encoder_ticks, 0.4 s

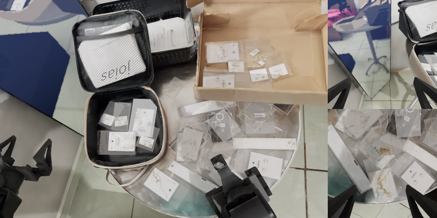R joints -9 29 7 -96 -28 27 76, 409 -280 72, 37 12 -92, 58 -81 12, 80. L joints -4 -5 2 104 4 1 -32, 443 239 117, 93 3 -38, 3 -100 -1, 99. Camera 378 -206 750, 28 16 -95, 14 -98 -13
1947,2377,2130,956,1734,2354,2918,80,2004,1992,2067,3232,2097,2057,1680,99

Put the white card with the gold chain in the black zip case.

1851,2451,2257,1054,1633,2419,3009,80,2004,1992,2067,3232,2097,2057,1680,99
